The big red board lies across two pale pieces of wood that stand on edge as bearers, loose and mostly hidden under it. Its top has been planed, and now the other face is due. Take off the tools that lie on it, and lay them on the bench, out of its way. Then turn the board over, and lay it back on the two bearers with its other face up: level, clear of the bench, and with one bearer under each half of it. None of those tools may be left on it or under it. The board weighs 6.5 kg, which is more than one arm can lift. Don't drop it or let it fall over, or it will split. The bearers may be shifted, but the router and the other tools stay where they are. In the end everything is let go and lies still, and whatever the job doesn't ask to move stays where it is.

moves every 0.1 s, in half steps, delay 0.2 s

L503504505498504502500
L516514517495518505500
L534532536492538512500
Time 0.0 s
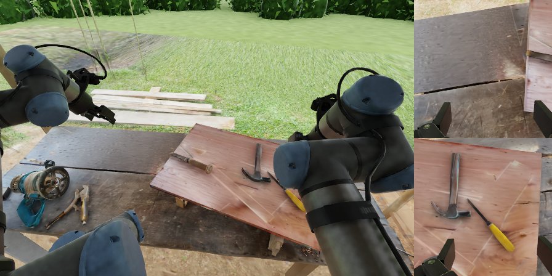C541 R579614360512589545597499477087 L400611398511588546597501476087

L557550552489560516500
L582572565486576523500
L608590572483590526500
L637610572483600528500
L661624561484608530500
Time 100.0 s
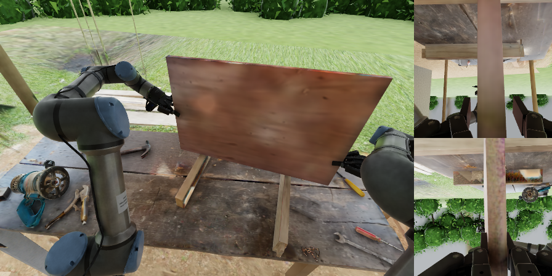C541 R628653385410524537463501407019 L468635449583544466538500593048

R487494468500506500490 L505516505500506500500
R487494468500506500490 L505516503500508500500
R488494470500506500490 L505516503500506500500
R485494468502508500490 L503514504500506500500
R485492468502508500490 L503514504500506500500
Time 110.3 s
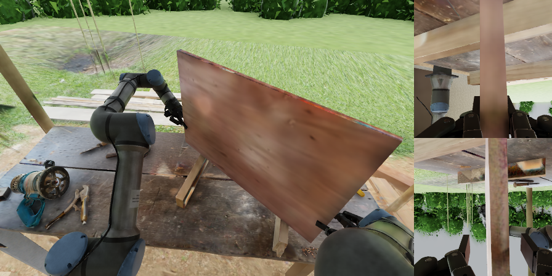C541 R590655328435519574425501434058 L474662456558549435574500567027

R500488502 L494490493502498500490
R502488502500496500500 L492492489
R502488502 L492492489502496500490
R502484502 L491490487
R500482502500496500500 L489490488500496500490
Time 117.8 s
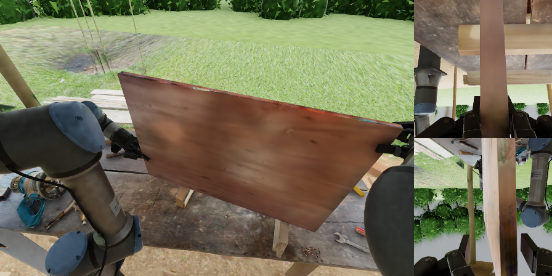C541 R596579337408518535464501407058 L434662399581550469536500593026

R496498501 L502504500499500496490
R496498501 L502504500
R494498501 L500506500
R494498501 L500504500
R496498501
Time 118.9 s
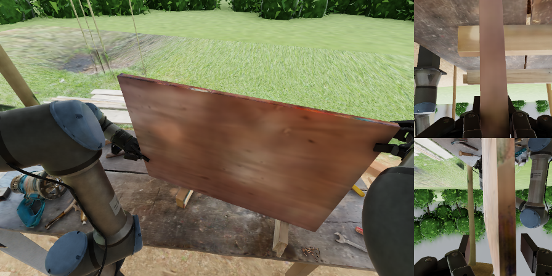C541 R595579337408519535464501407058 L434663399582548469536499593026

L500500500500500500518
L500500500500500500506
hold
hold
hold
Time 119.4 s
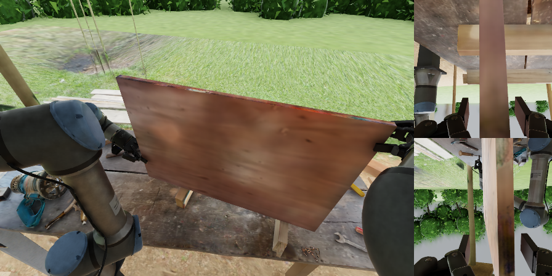C541 R595579337408519535464501407058 L435663399582548468536500593052

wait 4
R498500500500502498500 L500488500500500498500
L500476500497500496500
R496500499 L498466500
R496500499 L498464502499500496500
R495500497 L498466502499500496500
R496500499 L498464502499500494500
L498466500499500494500
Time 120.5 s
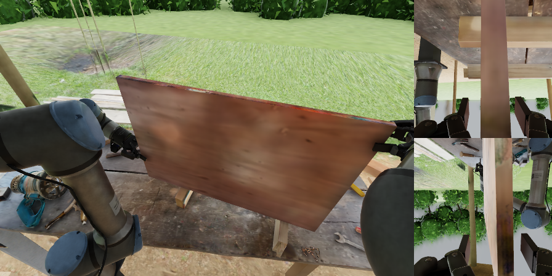C541 R594578337409520536464501407058 L435657399583545467536501593052

R500502498 L500464500
R500502498 L500464502499500494500
L500464502
R498500498500500498500 L498464502499500494500
L498466502499500494500
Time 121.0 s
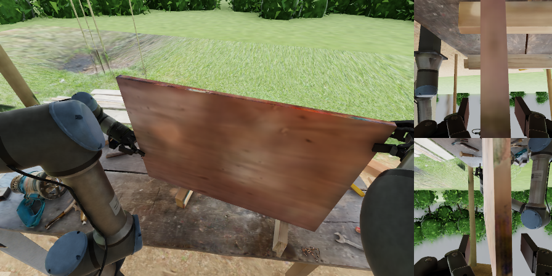C541 R594579337409520536464501407058 L435650399585541466537500593052

L498468502499500494500
L500470502499500494500
L500468500497500495500
R500500498 L498466502497500495500
L498466502497498495500
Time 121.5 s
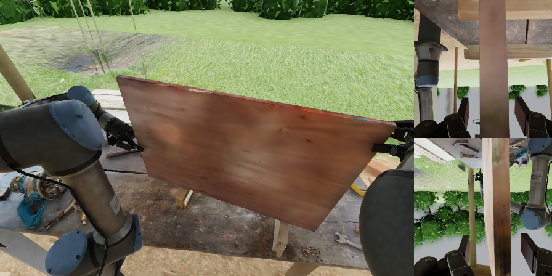C541 R594579337409521536463501407058 L435642399586537466537500593052

L498466502
L500466500499500494500
R498500498 L500464500499500494500
L500466500499500494500
L498468502499498494500
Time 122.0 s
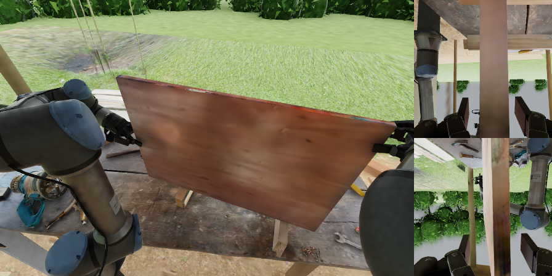C541 R593579336409521536464501407058 L435635399588533465537500593052

L498466502499500494500
L498464502499500494500
L498466502497500495500
R500500498 L498466502
L498466502497500495500
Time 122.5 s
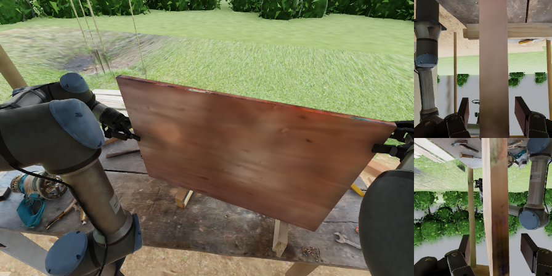C541 R593579336409521536464501407058 L435627399589529465537500593052

L500466502499500494500
L500468500499500494500
L498468502499500494500
L498466502497500495500
L498466502497500495500
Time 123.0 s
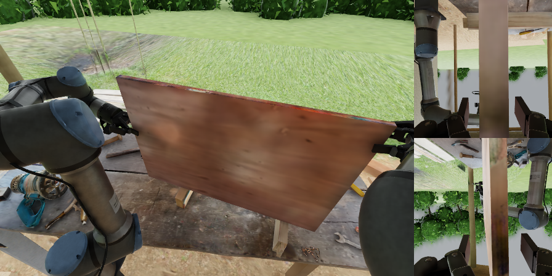C541 R593579336409521536463501407058 L435620398590524464537500593052

L498466500497498495500
R500500498 L498466502499498494500
L498466502499498494500
L498466502499500494500
L498468500497500495500
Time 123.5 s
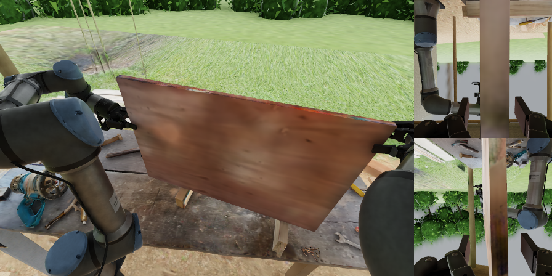C541 R593579336409521536464501407058 L435612399591520464537500593052

L498468502497500495500
R500500498 L500468502499500494500
L498466502499500494500
L498466500499500494500
L498466500497500495500
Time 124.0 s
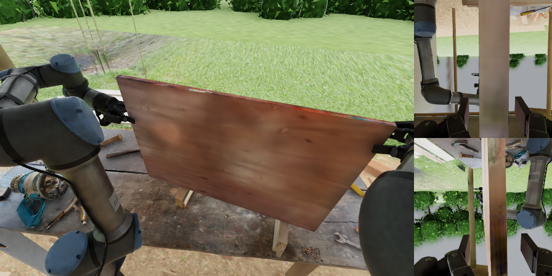C541 R593579336409521536464501407058 L435605398592515463537500593052

L498466500497500495500
L498466502497500495500
R500500498 L498468502499500494500
L498468502499498494500
L498468502499498494500
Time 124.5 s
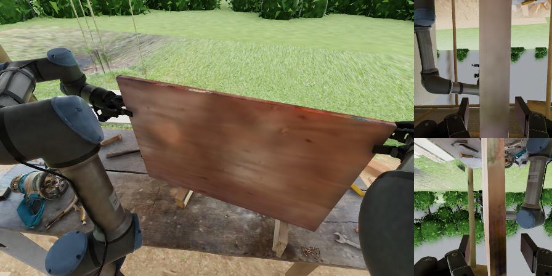C541 R593579336409521536464501407058 L434597398592510463537500593052

L498466502497498495500
R498500500 L500466502499500494500
L498466502497500495500
L498466502
R500500500 L498466500497500495500
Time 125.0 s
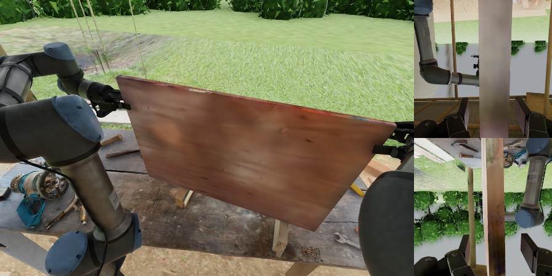C541 R593579335409521536464501407058 L434590398593506463537500593052

L500468500
R500500500500500500514 L498468500499500494489
R500500500500500500514 L498468502499500494489
R500500498500500500513 L498466502499500494489
L498468502497500495500
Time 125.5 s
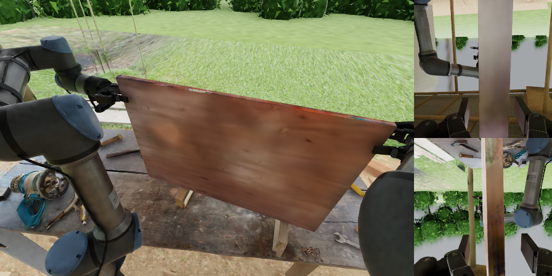C541 R593579335409521536464501407071 L434582398593502463537500593042

R500500502502510498500 L500478508497490496500
R501500504504518497500 L501490514500482498500
R500500508505526497500 L504498520500474500500
R498502511505524497500 L506498519502472502500
R496502513505526497500 L506498519500470502500
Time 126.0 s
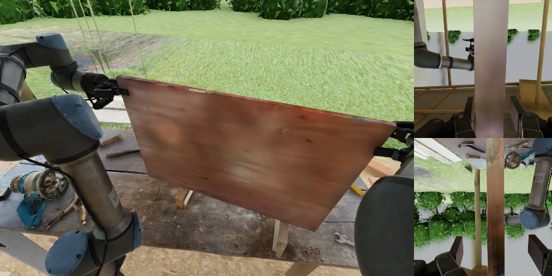C541 R593579336413521544455503411072 L435578400596499471529500596041

R496504513505526497500 L506498519500470502500
R496504513505522497500 L507500517500478502500
R498504513505516497500 L507500517500482502500
R503502514504508497500 L507500515500492502500
R505502515 L505500515
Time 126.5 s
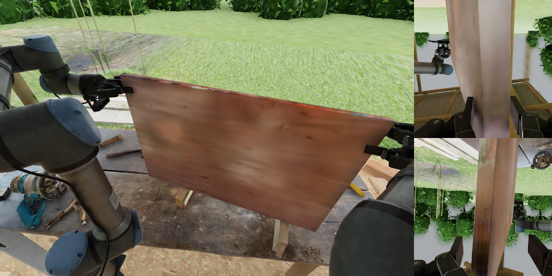C541 R592579339423521560440509420072 L436579405600500491509500600041

R507500515500498498500 L505500515
R507502515 L506502517
R507502517 L506502517
R507504517 L506500517498500502500
R507502517 L506500517
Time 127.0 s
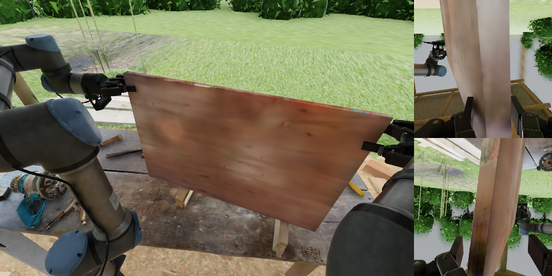C541 R593580342423522560440510421072 L437579408600500492508500600041

R507502515498500498500 L506500517496500503500
R508502521496500499500 L508502521496500503500
R511502524 L509502525495500503500
R512502528496498501500 L512502530493500504500
R514504530496498503500 L512502530492500502500
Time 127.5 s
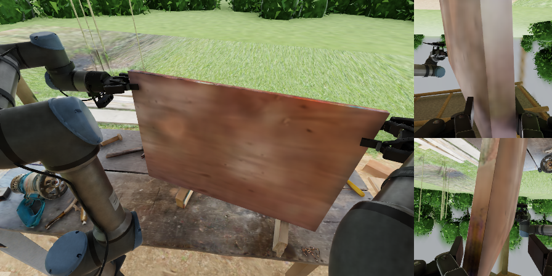C541 R595580346423523560440509420072 L439579412600503492508503600041

R511504524 L509502525494500501500
R511504524496500501500 L509504523494500501500
R511504526496500501500 L509504525492500502500
R511504526 L509504525495500503500
R511504524496500503500 L509504525495500503500
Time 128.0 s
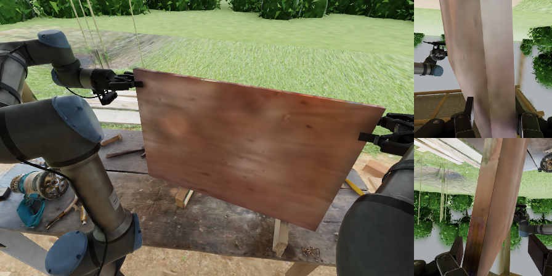C541 R597581352423524559441506420072 L441580418600503492508509599041

R511504526494500501500 L509504527495500503500
R511504524 L509504525494500501500
R511506524 L509504525494500501500
R511508526496498501500 L511504526492500502500
R511506526 L511504524492500502500
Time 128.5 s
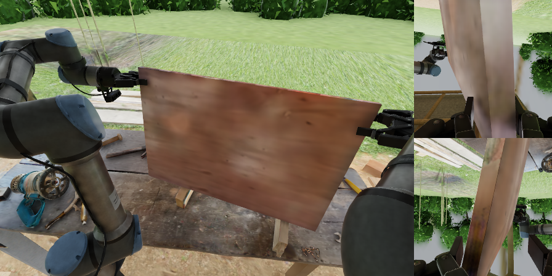C541 R599582357423525558441503419072 L443581423600505492508513599041

R511506526494498501500 L509506525494500501500
R511508524 L509506525495500503500
R511508524 L509506525
R511506522496500501500 L508504521495500503500
R511506522 L508504521494500501500
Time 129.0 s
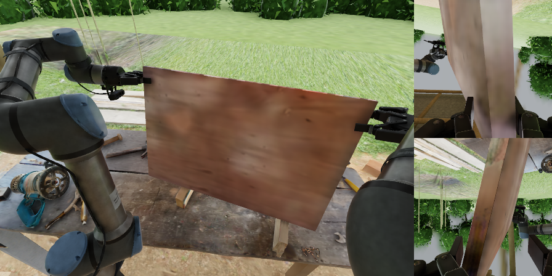C541 R602583363422527556442501419072 L446582429599506492507519598042

R511508522496500503500 L511506522494500501500
R507506515 L507504515
R507504515496500503500 L505504513496500501500
R505504515 L505504513
R508506519 L507504517494500501500
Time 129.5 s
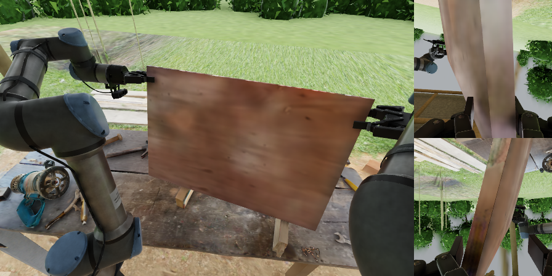C541 R603584366422527556442498419072 L447583433599507492507522597042

R507506515498498500500 L507504515
R507506513 L504504511
R504506511 L504502509498502502500
R504506511 L504502509
R504506511496500501500 L504502509496500501500
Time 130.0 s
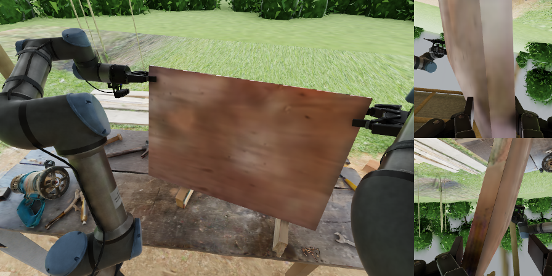C541 R605585370421527555442497418072 L449584436599507492506524597042

R504506511 L504502507
R504504509 L504502507
R506504509 L504502507498500500500
R504502507 L503502505
R504504507 L503502504
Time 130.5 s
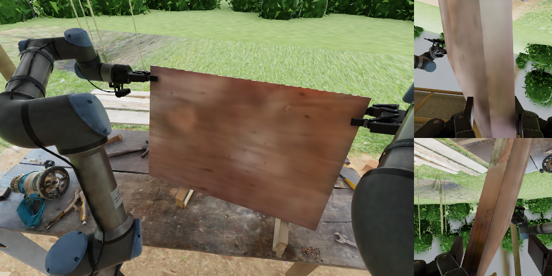C541 R605586372421528555442495419072 L449585438599507492506526596042

R503502505 L503502504498502500500
R503504505 L503502504
R503504505 L503502504
R503504505498500500500 L503502504
R504504507 L503502505498500500500
